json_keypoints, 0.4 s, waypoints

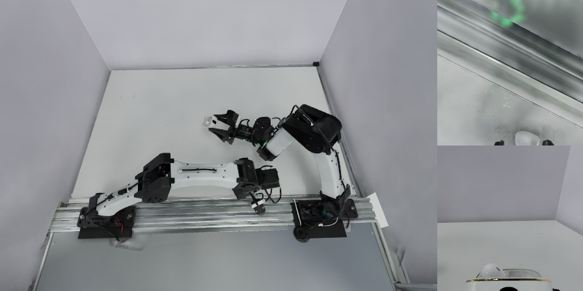R 306 0 155, 32 94 11, 94 -33 10, 54. L 92 -113 31, 24 -10 -97, -40 90 -19, 27. Camera -197 -12 876, 49 0 -87, -3 -100 -2
{"right": {"points": [267.6, -112.5, 142.6, 271.7, 12.8, 151.6, 341.3, -12.1, 158.9]}, "left": {"points": [62.7, -101.5, 147.4, 82.2, -92.2, 27.0, 101.0, -134.7, 36.0]}}

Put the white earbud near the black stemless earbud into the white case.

{"right": {"points": [267.5, -112.5, 142.7, 276.7, 11.0, 152.1, 336.2, -10.3, 158.5]}, "left": {"points": [71.3, -99.2, 133.4, 90.1, -87.2, 13.1, 109.8, -129.7, 21.4]}}
